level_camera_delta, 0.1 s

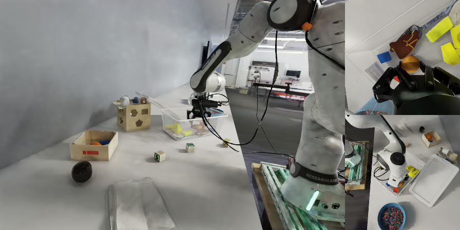R 173 344 922, 0 100 -1, -100 0 -2, 62. Camera 358, 2 29 96, 100 -8 0

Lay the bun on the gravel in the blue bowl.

R501454503500500500460
